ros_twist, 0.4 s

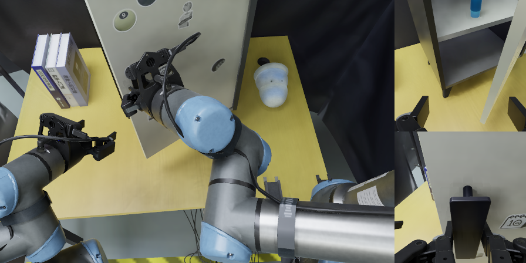R 393 60 535, 69 43 -58, 53 -85 0, 33. L 372 186 401, 74 -36 -57, -44 -90 0, 88. Camera -33 -44 1088, 48 -2 -87, -6 -100 -1

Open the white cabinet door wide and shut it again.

right_twist: {linear: {x: 0.046, y: 0.032, z: 0.000}, angular: {x: 0.00, y: -0.01, z: -0.18}}
right_gripper: {position: 0.000}
left_twist: {linear: {x: 0.000, y: 0.000, z: 0.000}, angular: {x: 0.00, y: 0.00, z: 0.00}}
left_gripper: {position: 0.088}
